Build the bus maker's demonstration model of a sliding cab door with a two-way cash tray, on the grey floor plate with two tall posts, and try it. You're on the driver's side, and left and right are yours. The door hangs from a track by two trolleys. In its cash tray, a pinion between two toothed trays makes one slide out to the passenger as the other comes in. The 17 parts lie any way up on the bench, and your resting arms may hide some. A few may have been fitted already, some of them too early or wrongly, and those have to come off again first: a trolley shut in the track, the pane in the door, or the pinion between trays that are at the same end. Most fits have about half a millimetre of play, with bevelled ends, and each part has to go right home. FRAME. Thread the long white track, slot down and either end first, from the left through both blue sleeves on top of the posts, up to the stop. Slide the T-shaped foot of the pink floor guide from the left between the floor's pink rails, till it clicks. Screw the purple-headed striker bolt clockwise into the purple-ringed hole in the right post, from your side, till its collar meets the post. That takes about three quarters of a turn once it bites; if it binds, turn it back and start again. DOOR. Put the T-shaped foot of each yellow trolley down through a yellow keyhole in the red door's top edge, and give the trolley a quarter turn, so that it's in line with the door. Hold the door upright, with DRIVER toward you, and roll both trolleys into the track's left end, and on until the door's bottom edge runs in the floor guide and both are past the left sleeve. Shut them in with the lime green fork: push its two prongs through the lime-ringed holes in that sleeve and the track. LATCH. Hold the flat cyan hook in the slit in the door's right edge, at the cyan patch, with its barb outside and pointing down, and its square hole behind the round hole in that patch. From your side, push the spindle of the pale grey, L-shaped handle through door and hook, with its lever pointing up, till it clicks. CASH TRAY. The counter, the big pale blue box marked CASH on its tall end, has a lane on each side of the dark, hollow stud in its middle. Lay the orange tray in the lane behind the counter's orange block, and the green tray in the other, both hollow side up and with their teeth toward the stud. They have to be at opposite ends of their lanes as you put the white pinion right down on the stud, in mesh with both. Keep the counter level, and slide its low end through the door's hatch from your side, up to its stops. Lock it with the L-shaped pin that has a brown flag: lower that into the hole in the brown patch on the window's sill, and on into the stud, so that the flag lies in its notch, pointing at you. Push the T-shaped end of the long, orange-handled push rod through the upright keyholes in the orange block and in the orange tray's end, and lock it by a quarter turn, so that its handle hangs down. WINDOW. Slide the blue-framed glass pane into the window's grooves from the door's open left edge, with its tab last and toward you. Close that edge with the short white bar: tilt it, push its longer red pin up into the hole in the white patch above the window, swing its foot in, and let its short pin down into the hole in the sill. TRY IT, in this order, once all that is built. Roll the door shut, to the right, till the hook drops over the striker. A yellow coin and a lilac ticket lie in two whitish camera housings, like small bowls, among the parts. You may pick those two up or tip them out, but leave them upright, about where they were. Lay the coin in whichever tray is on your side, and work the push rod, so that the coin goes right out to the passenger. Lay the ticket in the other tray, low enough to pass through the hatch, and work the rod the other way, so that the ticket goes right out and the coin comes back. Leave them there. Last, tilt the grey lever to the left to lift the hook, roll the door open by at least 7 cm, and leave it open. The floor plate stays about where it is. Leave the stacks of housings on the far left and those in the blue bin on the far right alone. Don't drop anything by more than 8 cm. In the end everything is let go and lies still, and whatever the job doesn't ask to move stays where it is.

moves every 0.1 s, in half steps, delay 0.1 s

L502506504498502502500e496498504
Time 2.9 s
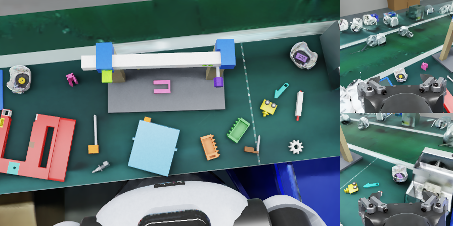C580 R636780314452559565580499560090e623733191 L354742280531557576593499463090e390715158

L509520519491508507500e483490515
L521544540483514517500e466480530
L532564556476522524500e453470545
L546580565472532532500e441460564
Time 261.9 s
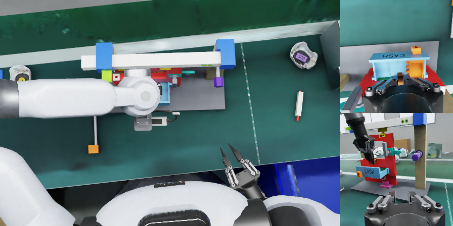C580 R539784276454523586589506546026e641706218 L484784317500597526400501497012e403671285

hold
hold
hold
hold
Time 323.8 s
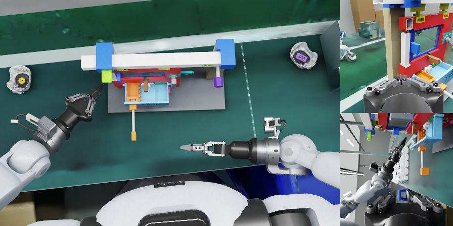C580 R507766273401515505515599506024e642699232 L454782322556536574581496441000e365701209

L526508528502498502500
L527504516
L532498504
L534498498
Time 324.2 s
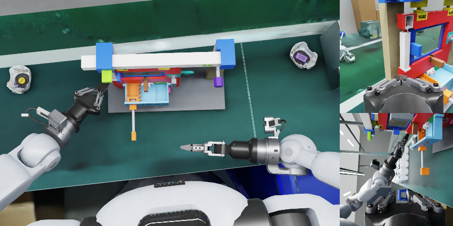C580 R507766273401515505515599506024e642699232 L458783326554537575582497443000e366707212

L536498499
L534498498
L534498496
L534498496
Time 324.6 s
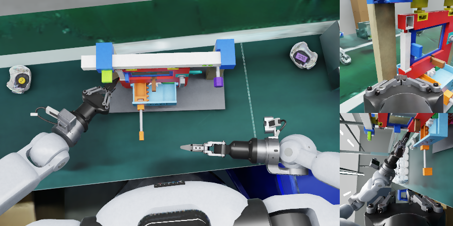C580 R507766273401515505515599506024e642699232 L465783327554536576582497443000e367712214

L534498496
L534498496
L534500496
L534500496
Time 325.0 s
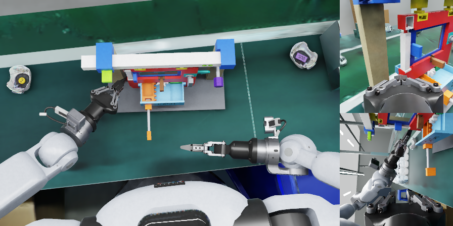C580 R507766273401515505515599506024e642699232 L471783327554536576582497443000e368717215

L534500496
L534498496
L534498496
L532498496
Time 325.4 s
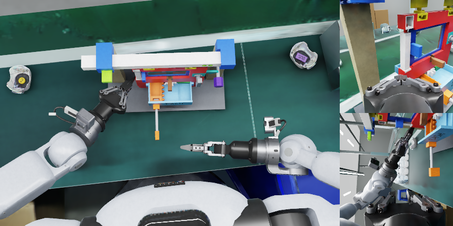C580 R507766273401515505515599506024e642699232 L476783327554536576582497443000e370722217

L528498498
L522498498
L514498497e506516496
L512500495e506514494
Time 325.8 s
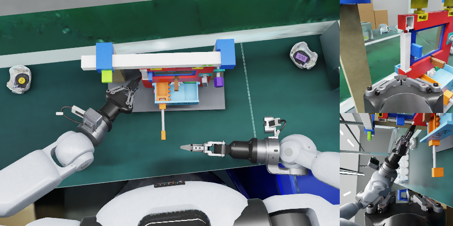C580 R507766273401515505515599506024e642699232 L480783327554536575582497442000e371725218

L514500497
L516500497
L516498497
L514498497
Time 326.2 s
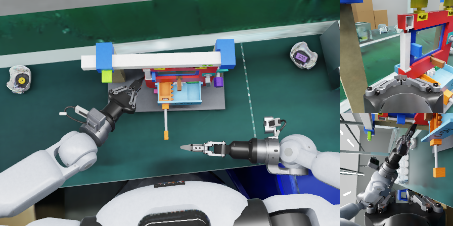C580 R507766273401515505515599506024e642699232 L482783327554536576582497442000e372728218

L510498497
L506500496
L504500496
L504500496
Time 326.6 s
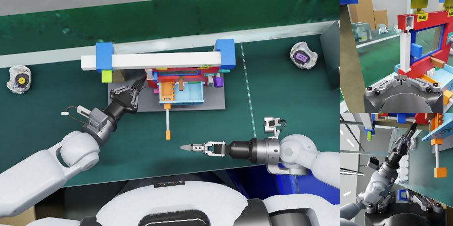C580 R507766273401515505515599506024e642699233 L483783327555536576582497442000e373728218

L502500496
L502500496
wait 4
R513504513502494494500 L495496492
R528508524503490486500 L489494487
R547514545507488480500 L477490478
R555516550510484477500 L472488472498502502500
